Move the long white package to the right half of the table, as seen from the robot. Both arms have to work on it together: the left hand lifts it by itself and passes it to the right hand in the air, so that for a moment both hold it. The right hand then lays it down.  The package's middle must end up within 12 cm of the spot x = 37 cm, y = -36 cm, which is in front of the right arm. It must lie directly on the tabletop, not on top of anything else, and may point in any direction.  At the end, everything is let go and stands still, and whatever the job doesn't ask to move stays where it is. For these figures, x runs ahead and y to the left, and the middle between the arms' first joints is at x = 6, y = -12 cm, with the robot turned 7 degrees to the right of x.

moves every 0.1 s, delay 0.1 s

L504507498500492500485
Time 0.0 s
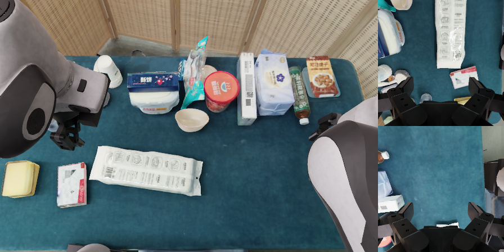C569 R573639282498600500484500401085e556553165 L447636300498600502485501401085e433553181

L509514496500484500485
L513521493500478500486
L515527492500475499500
L515529491500474498500
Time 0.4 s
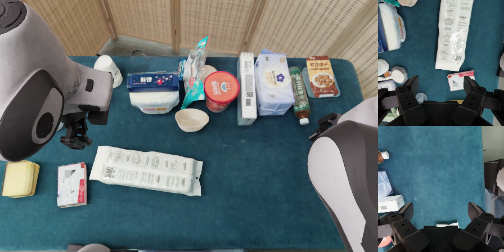C569 R573639282498600500484500401085e556553165 L450639299497600502502502400070e434553181

L514530491500473498500
L514529491500473498500
L514529491499472498500
L514528491499472498500
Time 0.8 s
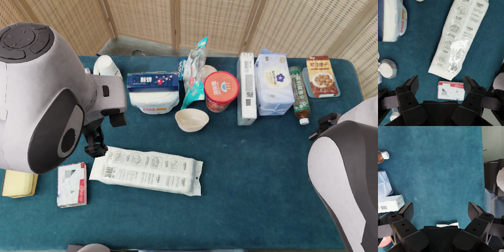C569 R573639282498600500484500401085e556553165 L455647296497600502528502404070e437553181

L514528492499472499500
L514529493499473499500
L514530493499473499500
L514530493499473498500
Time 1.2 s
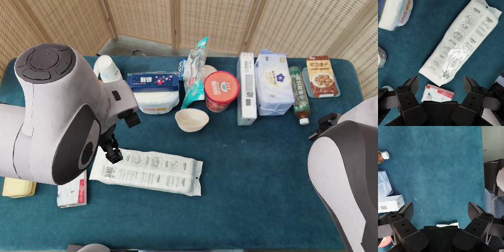C569 R573639282498600500484500401085e556553165 L459653294497600502553503415070e440553181

L514531493499472498500
L514531493499472498500
L515531493499472498500
L515531493499473498500
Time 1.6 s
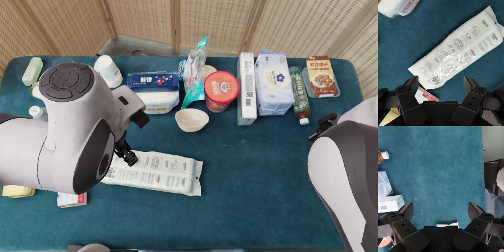C569 R573639282498600500484500401085e556553165 L463660292498600502574503433070e443552182

L515531493498473498500
L514530493498473498500
L514530493498472498500
L514531493498472498500
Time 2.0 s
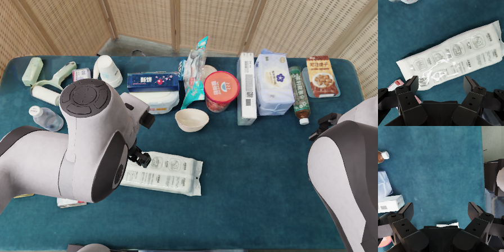C569 R573639282498600500484500401085e556553165 L467667290498600502589502455070e446552184

L515532493498472498500
L513536493498475499500
L511538494498479499500
L507534495498485499500
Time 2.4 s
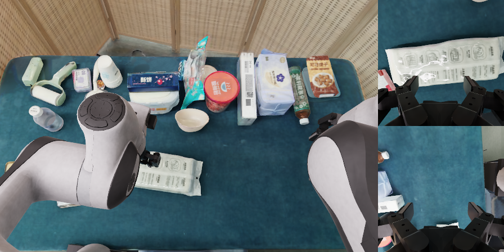C569 R573639282498600500484500401085e556553165 L471675288498600502598502479070e448550189

L505532497498490498500
L503529498498494498500
L502526498498496498500e508493532
L502524498497497498500e507494530
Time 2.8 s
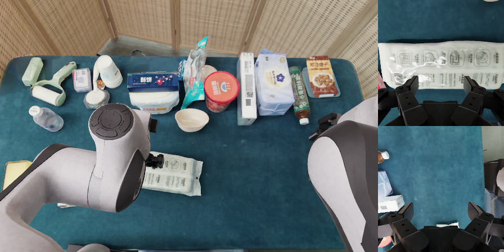C569 R573639282498600500484500401085e556553165 L472681288498600502599502485070e450548195

L502521498498498498500
L502519498
L502518498
L502518497
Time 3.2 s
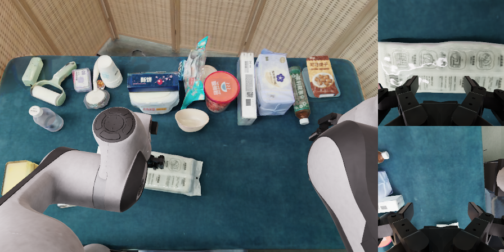C569 R573639282498600500484500401085e556553165 L472685288499600502599502486070e451547200

L501517497
L501514497
L501511497
L501509497
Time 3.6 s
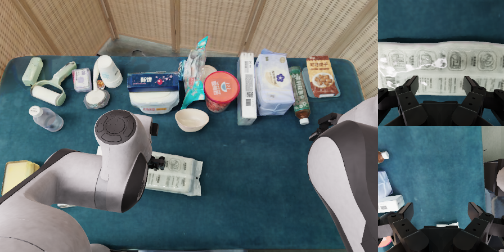C569 R573639282498600500484500401085e556553165 L472688288499600502599501486070e451547204

L501508498
L501507498
L500505498
L500503499
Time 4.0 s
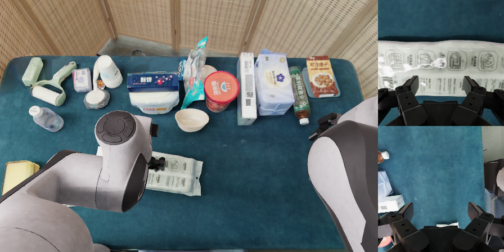C569 R573639282498600500484500401085e556553165 L473689287500600501599500487070e451546206

hold
hold
hold
hold
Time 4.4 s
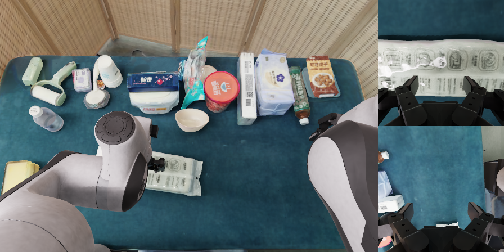C569 R573639282498600500484500401085e556553165 L473690287500600500599500487070e451546207

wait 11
L500502500
L500505500
L499508500
L499511499
L499514498
L499517497
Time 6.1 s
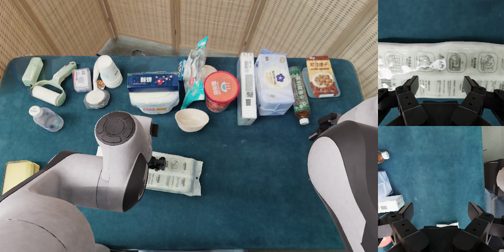C569 R573639282498600500484500401085e556553165 L473690288500600502599500487070e451546208

L499519496
L500520496
L500520496
L500520496
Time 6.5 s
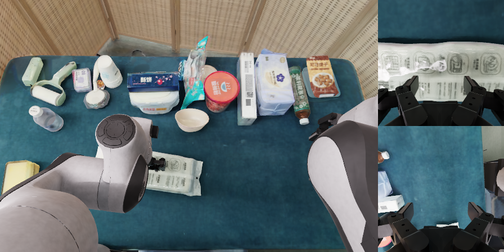C569 R573639282498600500484500401085e556553165 L473693288501600502599500487070e451546212

L500519496
L499519496
L500519496
L500519496
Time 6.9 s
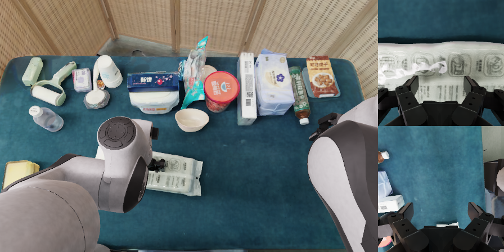C569 R573639282498600500484500401085e556553165 L472696288501600502599500486070e451546218

L501518496
L502518496
L502518496
L502519496
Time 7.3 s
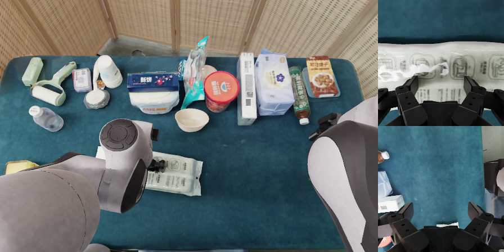C569 R573639282498600500484500401085e556553165 L472699288500600502599501486070e451546222

L500500500500500500500
L500500500500500500500
L500499498
L500500497
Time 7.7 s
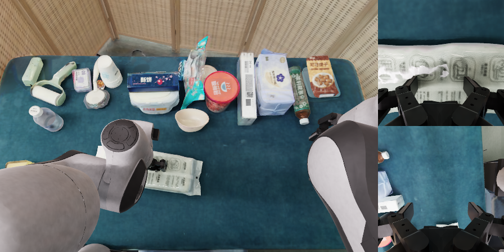C569 R573639282498600500484500401085e556553165 L472699289499600503599501486070e451546224

L500500497
L499500497
L499501497
R488508497501492499500 L499505497
R477515493502484497500 L499510497
R466522490503478496500 L514510496499503501500
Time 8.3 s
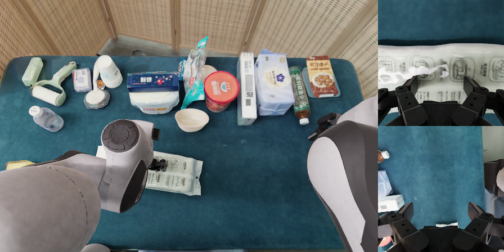C569 R571640282498600500488500401085e557553164 L472699289499600504599502485070e451546223

R461527487504475495500 L529509495499505500500
R471522487504480496500 L531509494498504499500
R473521485504480496500 L543509493498505497500
R473521485505478496500 L550509493497505496500
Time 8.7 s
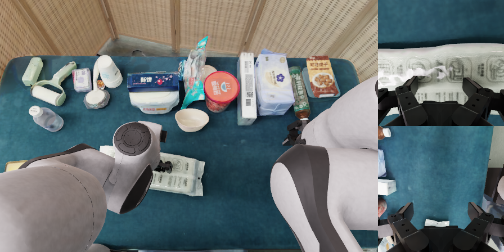C569 R561646280502600501509501400085e559554162 L477699289496600506598506480070e452546225

R479517488504482496500 L543509494497504496500
R475519487505480496500 L548508494496504495500
R473521487505478496500 L551508494496505495500
R479517489504482497500 L543508494495504496500
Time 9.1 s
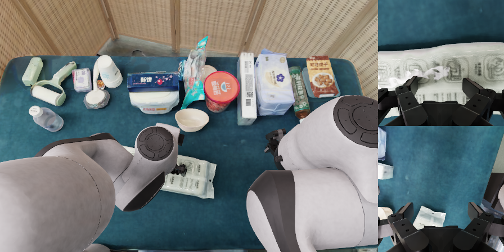C569 R553651278504600505528503404085e562556160 L488699289496600507596506474070e451547229

R475520487504480496500 L533508493495502496500
R472522487505478496500 L521508493495500496500
R467525486505474495500 L513494494495499497500
R464527484505472495500 L510480495496499498500
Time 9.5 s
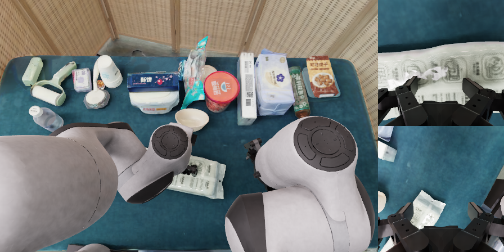C569 R544657275506599509546505411085e566556159 L494699289498600506596503472070e450547233

R464528484505472495500 L512478507492503495500e513497471
R464528485505472495500 L511478520491507494500e503499491
R465528486504472495500 L513484536489509491500
R465529487504472494500 L516493544487509489500
